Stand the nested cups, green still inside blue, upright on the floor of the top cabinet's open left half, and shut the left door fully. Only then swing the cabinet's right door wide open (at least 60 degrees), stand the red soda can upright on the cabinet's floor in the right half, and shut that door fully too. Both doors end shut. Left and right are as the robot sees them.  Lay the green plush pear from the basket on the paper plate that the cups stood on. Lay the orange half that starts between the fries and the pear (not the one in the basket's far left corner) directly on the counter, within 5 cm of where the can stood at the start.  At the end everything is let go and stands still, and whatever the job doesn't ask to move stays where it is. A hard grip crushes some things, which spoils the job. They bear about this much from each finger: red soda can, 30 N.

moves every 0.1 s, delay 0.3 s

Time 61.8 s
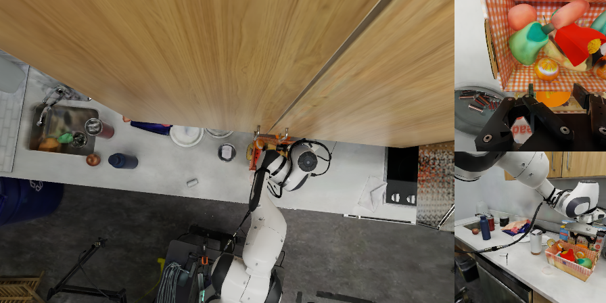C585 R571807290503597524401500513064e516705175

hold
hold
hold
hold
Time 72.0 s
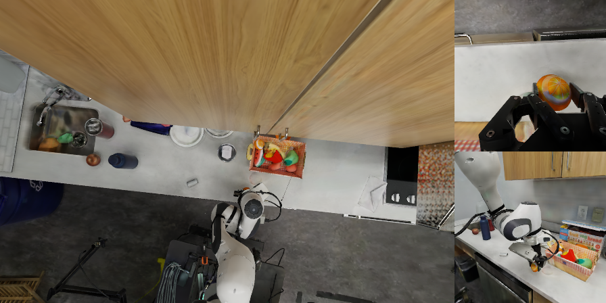C585 R526828235501599510401499513062e501679156

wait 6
R500487500
R500473499
R500454498
R501438496
R506428497500502499500
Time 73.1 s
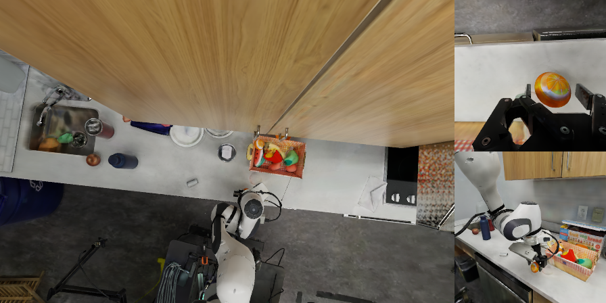C585 R525827235500599510401499513071e500677153

R509424498500505499500
R524438510500514499500
R539454523500521500500
R553477537500528500500
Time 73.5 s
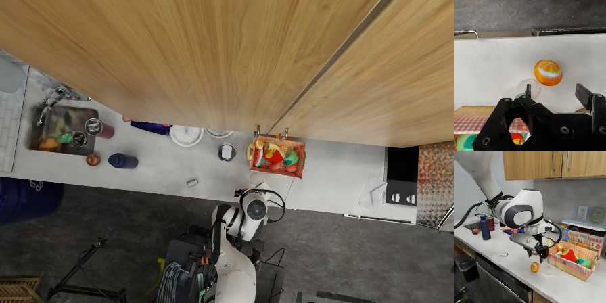C585 R527810236499599511401498513071e500673145

R563496547500531500500
R568509554500533501506
R569517559500534501506
R570519562500534501507
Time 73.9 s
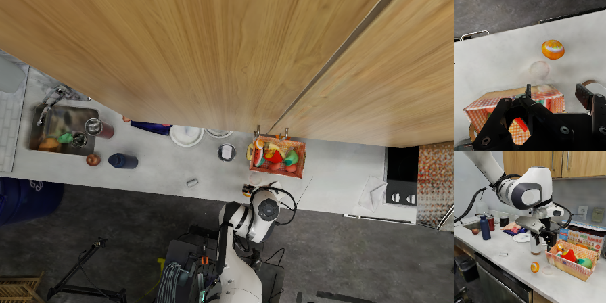C585 R538796244501599514406496534071e501672142

R570518564500535501500
R567516562500533502500
R565514560500532501500
R554512551500526501500
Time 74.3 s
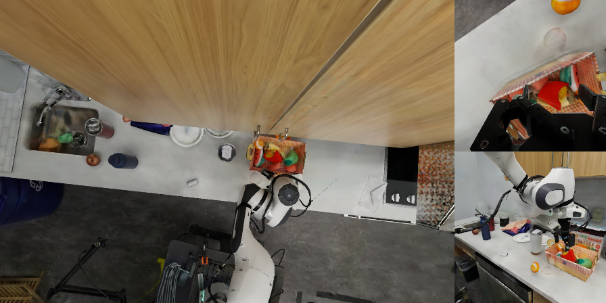C585 R557799258503599515422493563079e506680155

R545511543500522500500
R528509530499514499500
R517506520499509499500
R509504512499505499500
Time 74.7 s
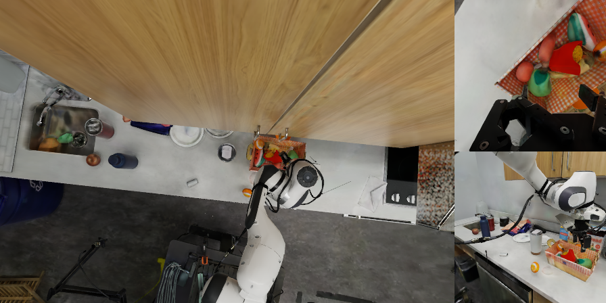C585 R573801272504599515442490581079e511691167

R506502508499504499500
R505502504499504499500
R505502503498503499500
R504503502499502499500
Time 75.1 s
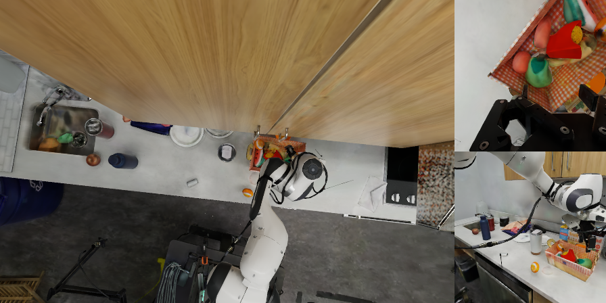C585 R576802276505599515446490583079e513696171

R503503502
R501502501
hold
hold
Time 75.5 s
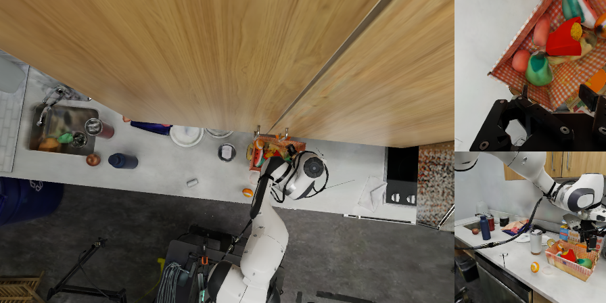C585 R577803277505599515448490585079e513698172

hold
hold
hold
hold
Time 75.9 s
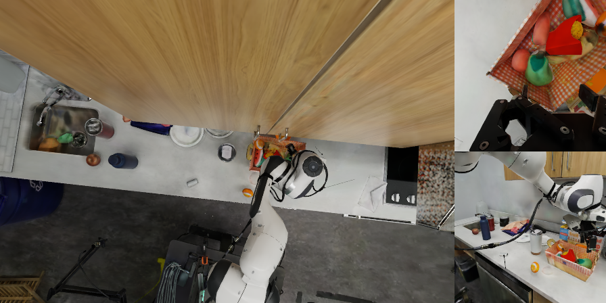C585 R577803277506599514448491585079e513699172

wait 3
R502513500500502500500
R504526502500504500500
R506542504500507500500
R508554508501508500500
R509558511502506500500
R509556514502505501500
R508547515503503501500
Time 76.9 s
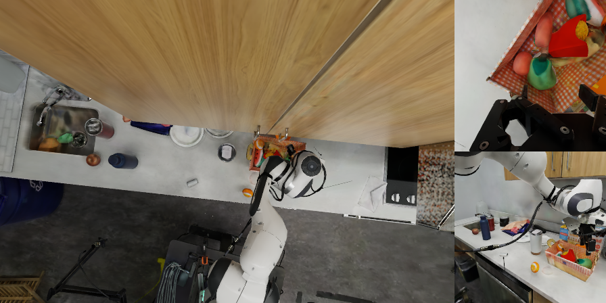C585 R577811276506599512452492587079e514702174

R507538516503502501500
R505524515504501501500
R503513513504501501500
R502505512504501502500
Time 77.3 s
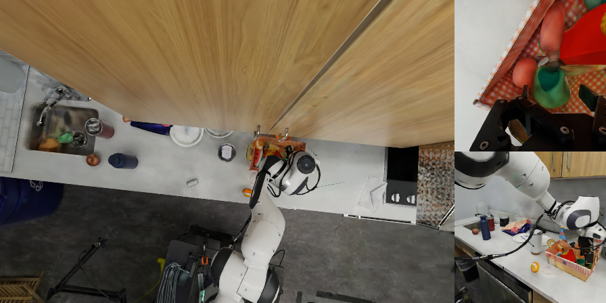C585 R579826277507599511455494589079e515710179

R501502510503501502500
R501503509503501502460
R500504507503501502460
R500505505502501502460
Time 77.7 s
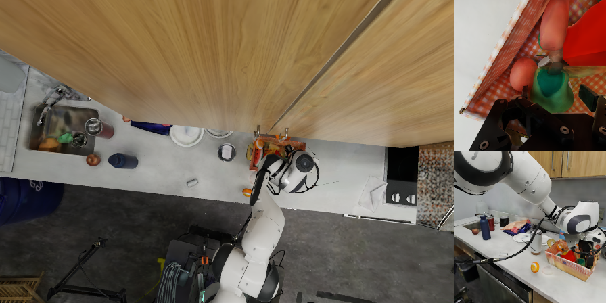C585 R580828278508599512454493589079e516713180

R500504504502501501460
R500503503501500501460
R499502502501500500460
R499502502500499500460
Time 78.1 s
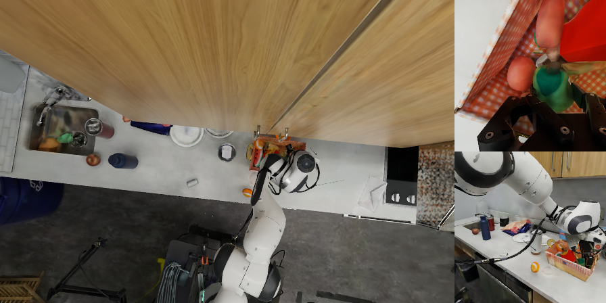C585 R580828279507599513456491589056e517714180

R498501501500499500460
hold
hold
hold
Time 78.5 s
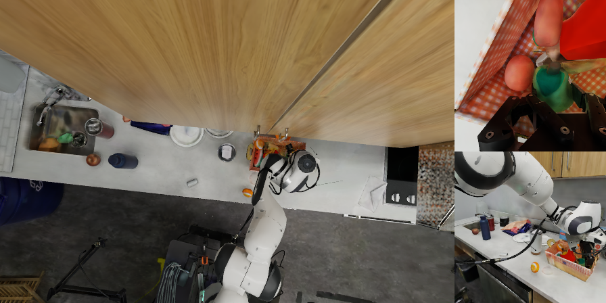C585 R580829280506599514456490589056e517714180

hold
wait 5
R499486498
R498470496
R496449492
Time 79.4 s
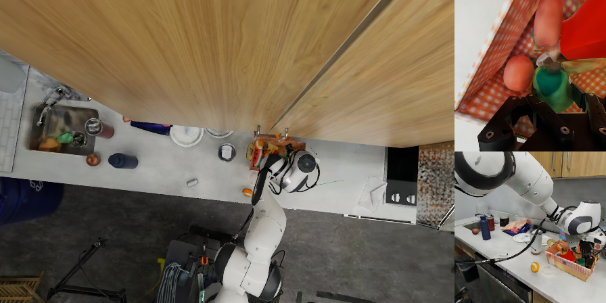C585 R580829280506599514455490589056e517714180

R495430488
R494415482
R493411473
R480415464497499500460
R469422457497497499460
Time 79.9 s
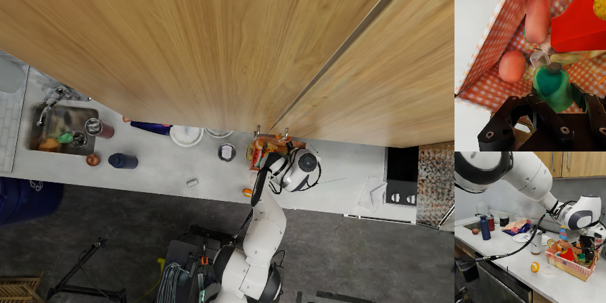C585 R579817283506598517455487588054e516709178

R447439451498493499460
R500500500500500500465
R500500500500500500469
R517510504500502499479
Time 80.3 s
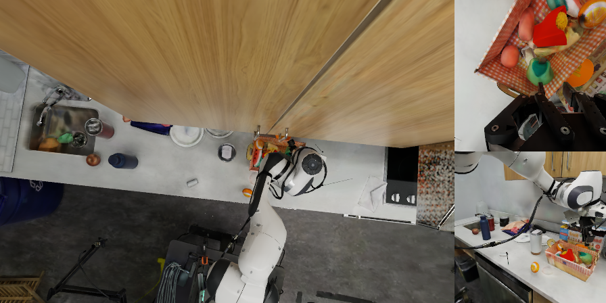C585 R572795282506598519451486586031e512697172

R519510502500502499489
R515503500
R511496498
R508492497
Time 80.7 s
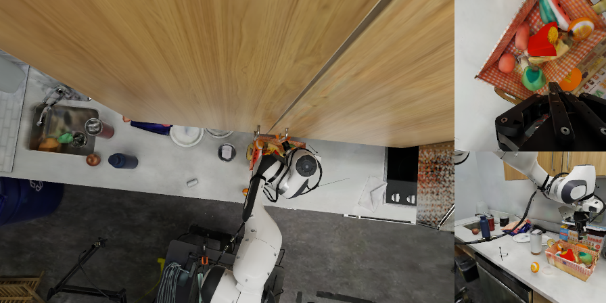C585 R569796282505598519450486586000e510694170

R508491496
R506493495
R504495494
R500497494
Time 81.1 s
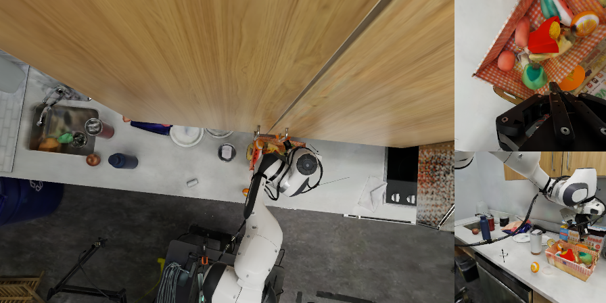C585 R571796283506598520450486586000e510696171

R498497495
R496498496
R496498496
R497499496
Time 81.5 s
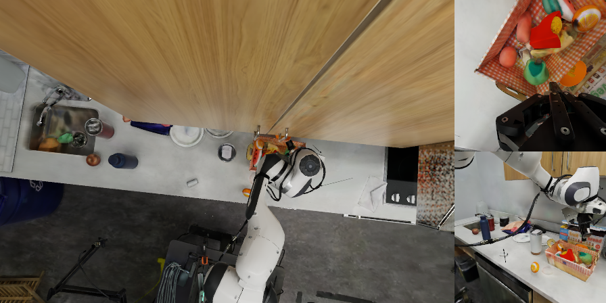C585 R573795283507598520451485586000e511696171

R497500497
R498501497
R498502497
R499501498
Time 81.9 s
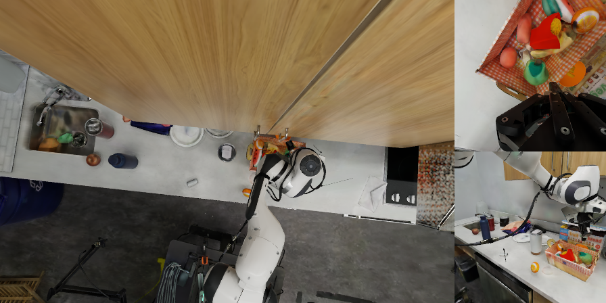C585 R572794282506598520451485586000e511695170

hold
hold
hold
hold
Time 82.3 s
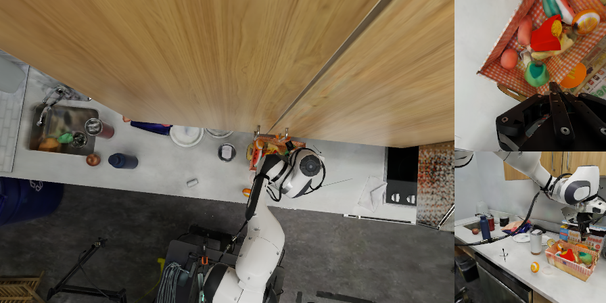C585 R572795282505598519451486586000e511695170

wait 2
R502504501498498495540
R502508501497495490540
R503512502496493486540
R503514503496492484540
R505515503496492483540
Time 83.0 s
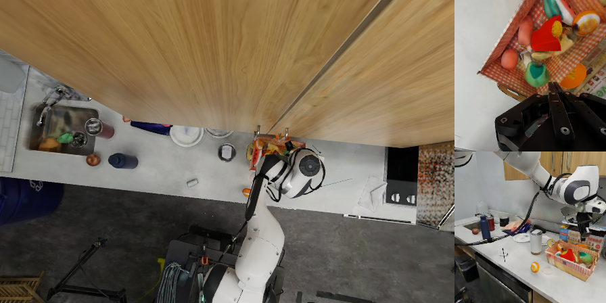C585 R572795281508598518449488585013e510695170

R507516504496493483540
R509516505496494483534
R509516506497494483525
R508512506498497488516
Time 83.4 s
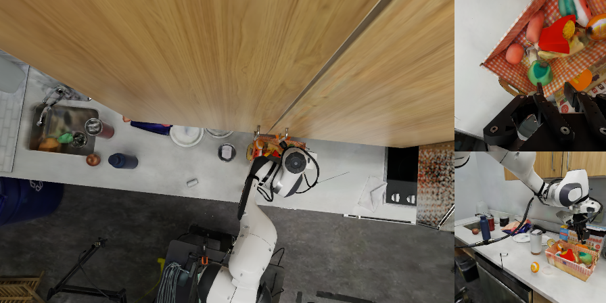C585 R571798281520597515439500579048e506695172

R507509506500499492507
R507505506501501495500
R509502506501502496500
R508502506501502497500
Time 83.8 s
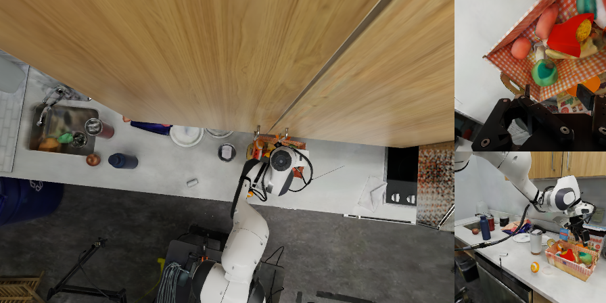C585 R571801281530594513434510575073e502696173

R506502506501502497500
R505503507
R503503506
R503502506
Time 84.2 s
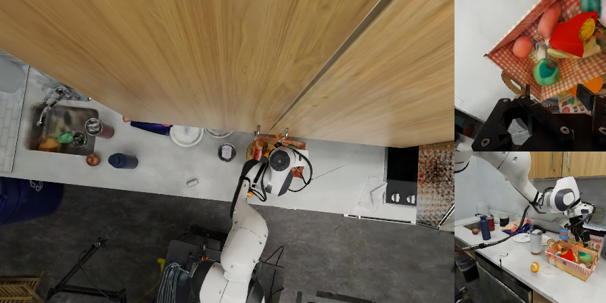C585 R572801281532594514435511575073e502697174

R502500505
R502499503
R501499501
R501499500
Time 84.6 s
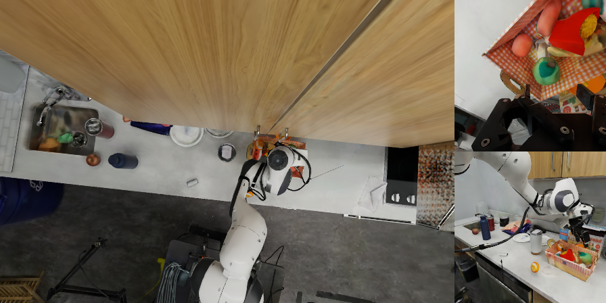C585 R573802282533593514436512576073e501698175

hold
hold
R499500498
R499500498
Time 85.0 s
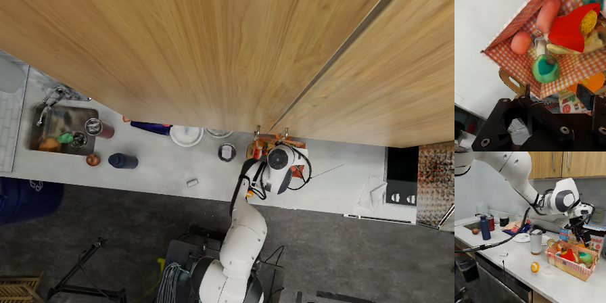C585 R573802283534593514436512576073e501698175

R499500498
R499500498
R499500498
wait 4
R503511501
R507522503
R511534505
R513542508
R514543512
R514542515503498501500
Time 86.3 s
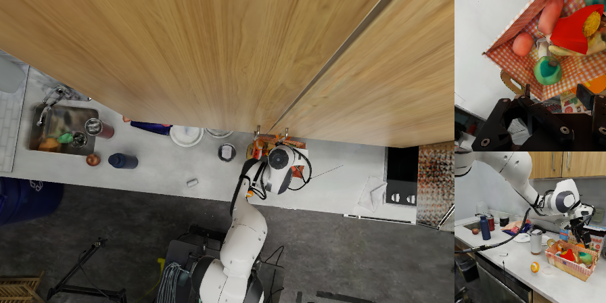C585 R575805281534593512436513576073e502700176

R512537516503498501500
R511533516503498501500
R510527516503498501500
R508524516504498501500
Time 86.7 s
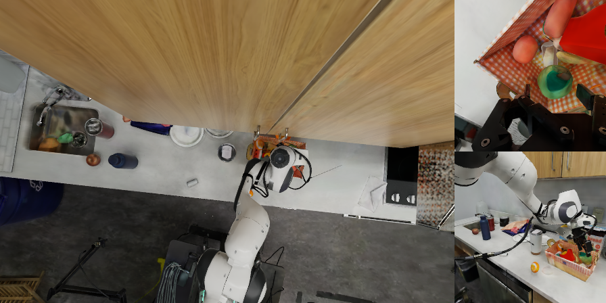C585 R578817281534593511437514576073e505707180

R505516514504498501500
R503510512503498501500
R501506511503498501500
R500503510503498501500
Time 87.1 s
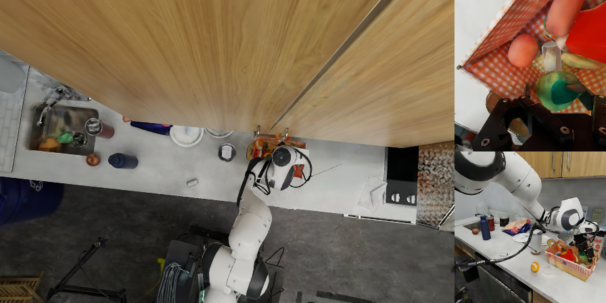C585 R581824283534593511437514577073e507713182

R499503509503498502460
R499503507503498502460
R500503506502498501460
R500503504502498500460
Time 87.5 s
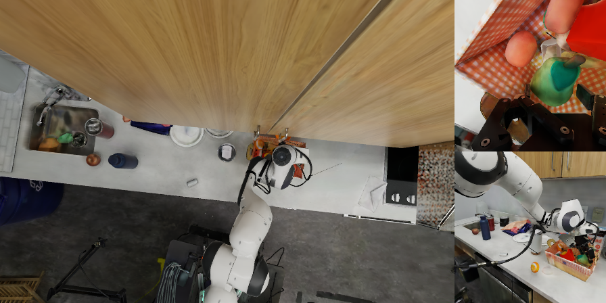C585 R581825284534593512437513576070e508714183

R500502503501499500460
R499501502500499500460
R499501501500500500460
hold
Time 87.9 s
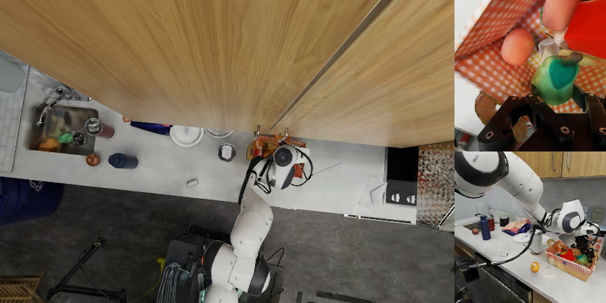C585 R582825286533593514436511576057e509715183

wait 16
R498490498
R497479497
R496467496
R495455494
R495443488
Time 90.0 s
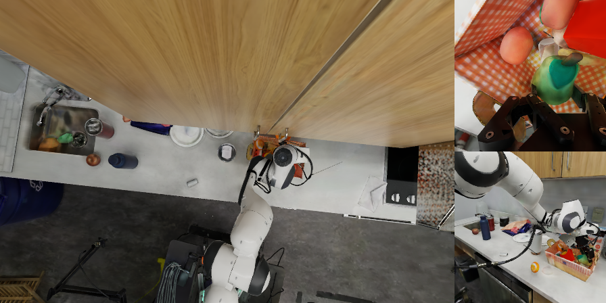C585 R581825286533593514435511575056e508715183

R496435482
R494430474
R491428467
R480430459498499501490
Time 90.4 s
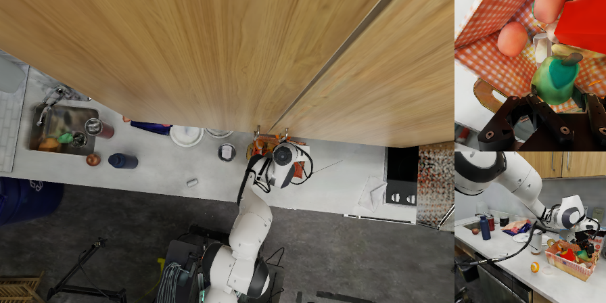C585 R580816288533593516435510576056e507710181

R470432453498498502490
R452443447500496504490
R437452443501495505490
R426461441502494506490
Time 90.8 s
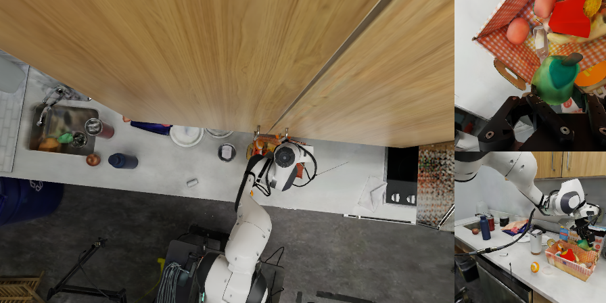C585 R576798286532593518436508576056e503699174

R421466441504493506490
R418471444506493506490
R418474447506493506490
R416478454507493507490
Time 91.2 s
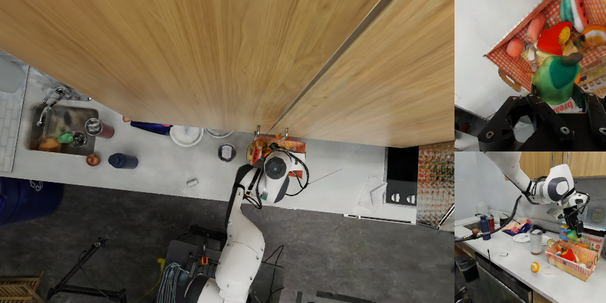C585 R558787278526594522431503573056e498684162

R415481460507493507490
R414485469507493507490
R415487475507493506490
R416491482507493506490
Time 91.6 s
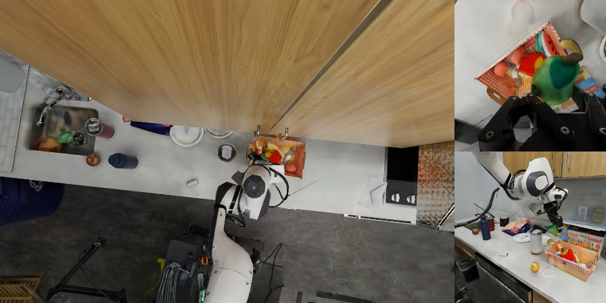C585 R534782270519594529427494568056e493674149

R417493488507493506490
R419496492507494506490
R421497495507494506490
R423499499507494506490
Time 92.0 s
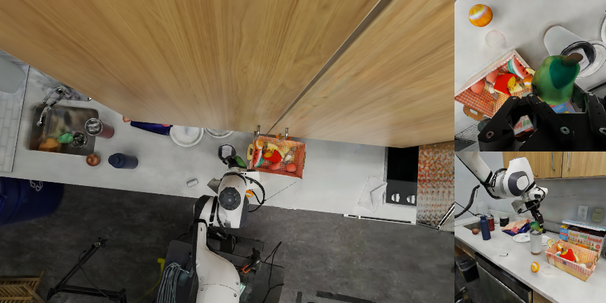C585 R507781269510593536423484562055e490671142

R424500503507494506490
R429507513507495506490
R434515522506495505490
R445524536506496505490
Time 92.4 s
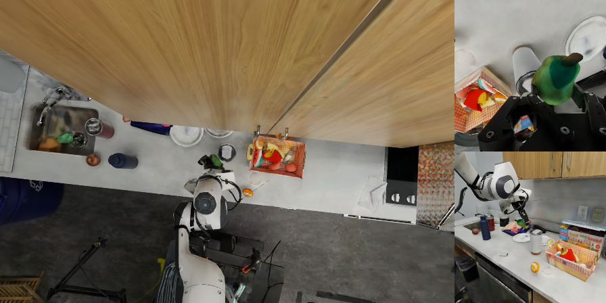C585 R482781271502591542421475556055e486671142

R453531549506496504490
R465537560505496503490
R475541566505495502490
R482542571505495502490
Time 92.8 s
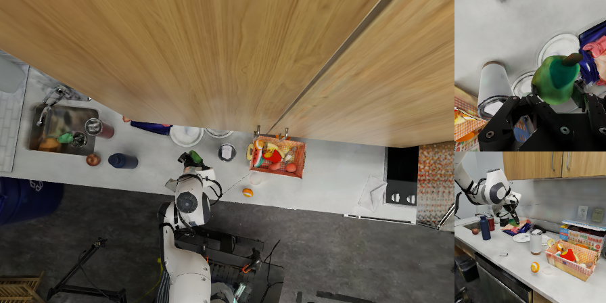C585 R461787277494588547421467551055e481676150

R486541574506495502490
R486540572506495502490
R485539571506495501490
R487537561505495501490
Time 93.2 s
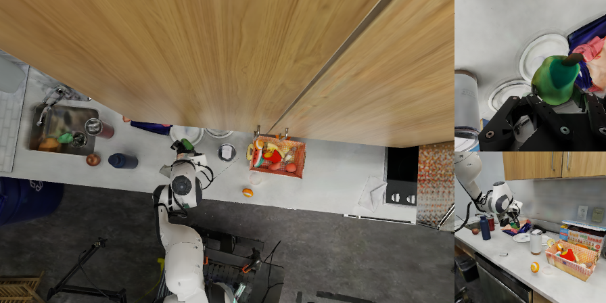C585 R453802294489586549421463548055e477690166

R489535552505496500490
R494531539504496500490
R497526530503497499490
R499517522503497499490
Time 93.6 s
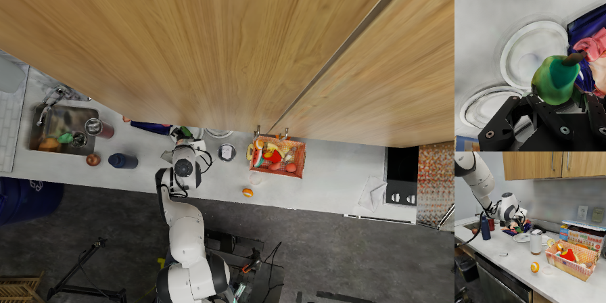C585 R448816310486585551421460546055e476706179

R500511518503497499490
R500504513503497499490
R501500510503497499490
R501496508502497498490
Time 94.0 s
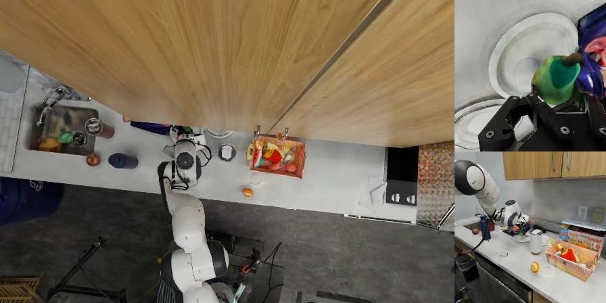C585 R447826315486584552421459546055e476718184

R501495505502496498490
R502495504502496498490
R502495503501496498490
R502495503501497498490
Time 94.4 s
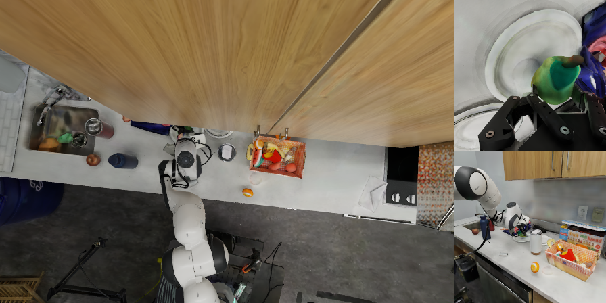C585 R447828317486584553421458545054e475721185

R502494502501497498490
R502495502501497498490
R502495501
R502496501
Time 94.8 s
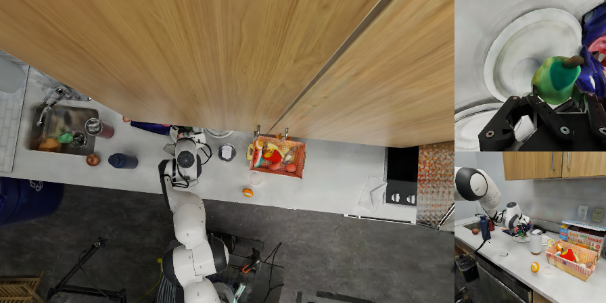C585 R447828317485584553421458544054e476722186

R500496500
R499497499
R499498499
R499498499
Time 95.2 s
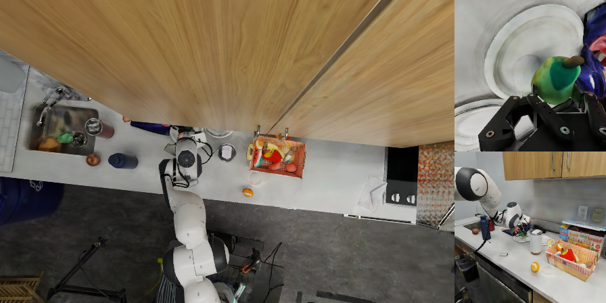C585 R448827318485583553419459542054e476722186

R500498499
R500498499
R500498498
R500498498
R500499498
R500499498
R500500498
R500500498
R500501498
R500502498
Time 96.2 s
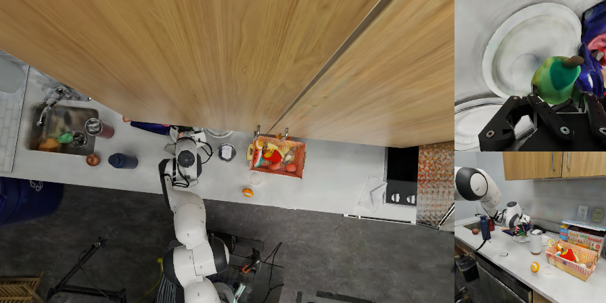C585 R447826318485583554419459542054e476721186

R500503498
R500503498499500500529
R500503498499500500529
R500503498499500500529
R501503498499501500521
R501503498499501500512
R501503498
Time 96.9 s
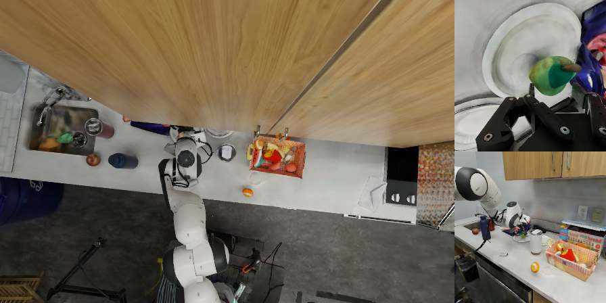C585 R447826318485583554419459542071e476721186

R501502499
hold
hold
hold
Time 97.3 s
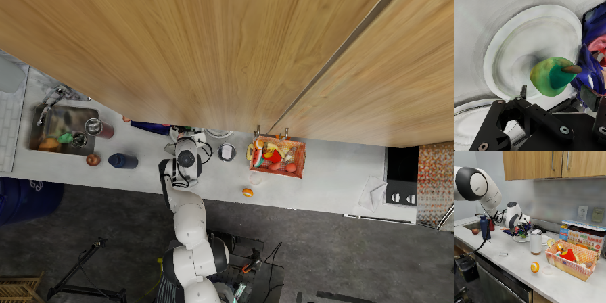C585 R447827318485584553419459542083e476721186

hold
hold
hold
R502489493
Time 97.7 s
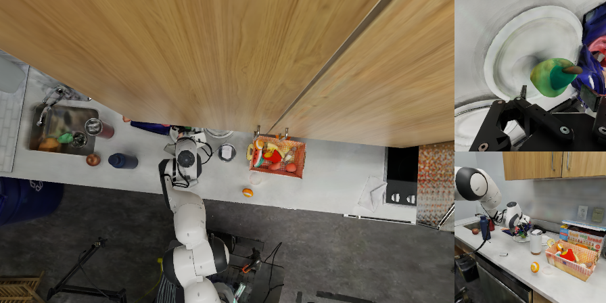C585 R447827317485584553419459543083e476721185

R504478486
R505465475501500500505
R507455467501499500505
R508451450501499500505
R509452437
